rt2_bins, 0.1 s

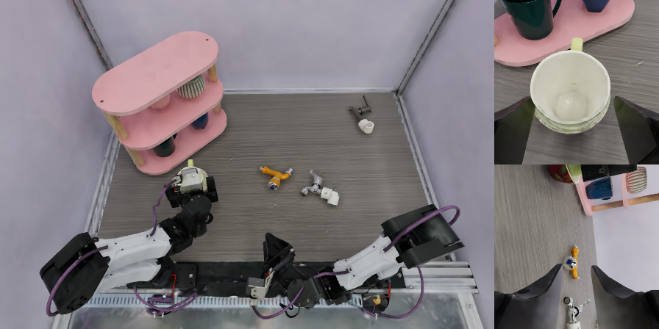R 65 -4 133, 69 70 -17, 34 -11 94, 32. L 257 224 116, 96 21 -19, 21 -98 -1, 86. Camera -198 32 991, 52 2 -86, 0 -100 -2

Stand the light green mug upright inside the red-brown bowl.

0 128 128 128 128 128 128 161 125 127 130 129 128 128 0
